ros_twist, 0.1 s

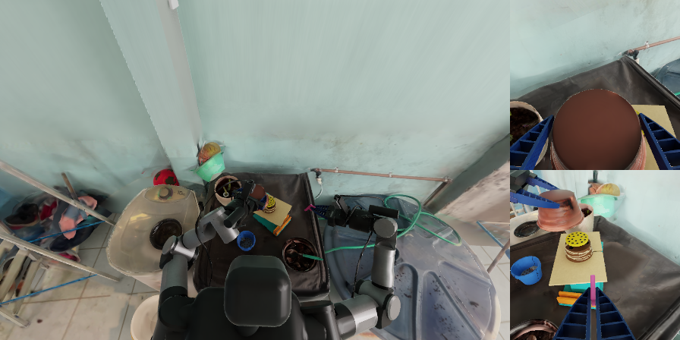R 442 -292 249, 50 78 -38, 84 -54 0, 5. L 508 -18 267, 80 -43 -42, -47 -88 1, 96. Camera -51 -15 1063, 67 0 -75, 2 -100 1

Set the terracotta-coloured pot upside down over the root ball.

right_twist: {linear: {x: 0.000, y: 0.000, z: 0.000}, angular: {x: 0.00, y: 0.00, z: 0.00}}
right_gripper: {position: 0.000}
left_twist: {linear: {x: 0.021, y: -0.084, z: -0.004}, angular: {x: 0.00, y: -0.07, z: 0.16}}
left_gripper: {position: 0.056}
